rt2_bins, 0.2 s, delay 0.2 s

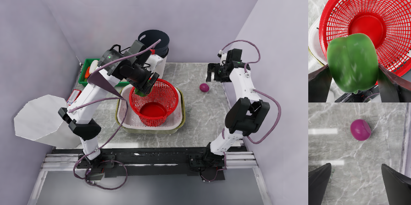R 435 -385 199, 60 0 -80, -2 -100 -1, 89. L 278 41 335, 41 -35 -84, -68 -73 -2, 72. Camera -124 7 864, 51 -3 -86, -2 -100 2

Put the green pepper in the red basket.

0 128 128 128 128 128 128 0 130 124 108 133 132 127 164
